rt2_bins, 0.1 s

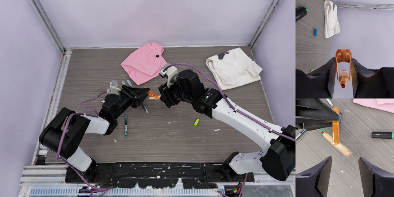R 289 -36 209, 58 59 -57, 71 -70 -1, 48. L 334 49 163, 78 -62 -11, 8 -7 99, 25. Camera -159 15 966, 49 3 -87, 0 -100 -3

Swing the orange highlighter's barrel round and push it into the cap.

0 128 128 128 128 128 128 119 128 128 128 128 128 128 255
